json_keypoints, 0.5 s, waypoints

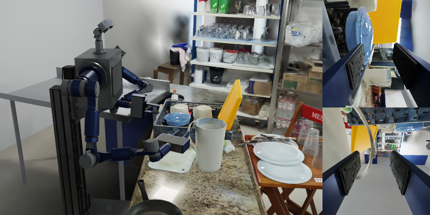R 464 -146 181, 37 93 0, -93 37 -1, 44. L 281 262 159, 99 -7 -8, 8 -1 100, 41. Camera 521 -1774 918, -10 93 -34, 99 11 0
{"right": {"points": [419.2, -257.6, 181.3, 493.8, -158.3, 181.1, 434.4, -134.3, 180.8]}, "left": {"points": [161.9, 270.3, 168.9, 283.7, 261.4, 189.2, 278.7, 262.0, 128.8]}}

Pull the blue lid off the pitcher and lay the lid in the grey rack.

{"right": {"points": [415.3, -259.9, 183.5, 490.3, -160.8, 183.2, 430.3, -136.5, 183.0]}, "left": {"points": [159.4, 270.8, 173.3, 281.1, 261.8, 192.9, 276.2, 262.4, 133.6]}}
